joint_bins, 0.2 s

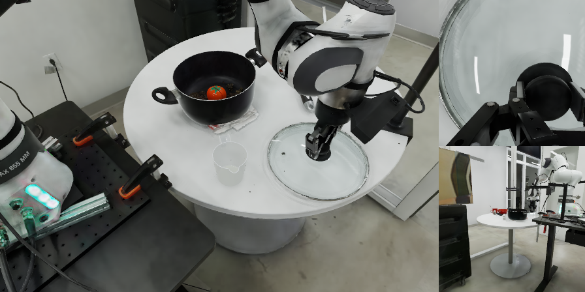R joints -40 44 7 -109 -11 154 -111, 523 -331 65, 2 0 -100, -100 7 -2, 47. Camera 59 -467 582, 45 47 -76, 69 -72 -4

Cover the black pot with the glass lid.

132 114 130 120 127 121 134 19
